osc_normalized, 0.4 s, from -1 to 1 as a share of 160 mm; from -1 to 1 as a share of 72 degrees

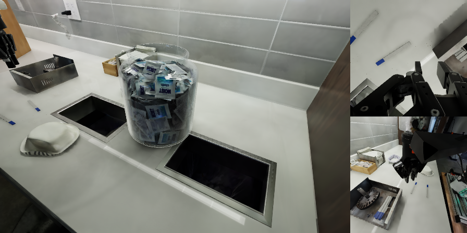R 401 295 149, -1 -1 -100, 62 79 -2, 28. Camera 224 -541 395, 66 43 -61, 56 -83 3

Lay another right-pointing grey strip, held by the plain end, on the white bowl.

[-0.025, -0.056, 0.002, 0.007, -0.003, 0.443, 0.37]
